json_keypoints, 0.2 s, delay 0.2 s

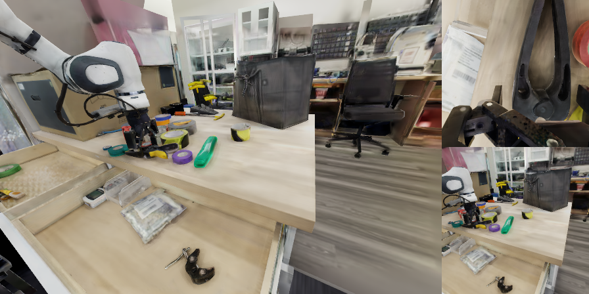R 620 -106 21, -1 0 -100, 97 26 -1, 84. Camera 269 -600 281, 79 42 -44, 43 -90 -7
{"arm": {"points": [621.1, -105.5, 140.6, 570.1, -119.0, 20.8, 670.8, -92.4, 20.3]}}

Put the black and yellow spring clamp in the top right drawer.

{"arm": {"points": [621.4, -105.4, 142.0, 600.1, -111.2, 22.1, 642.0, -100.1, 21.9]}}
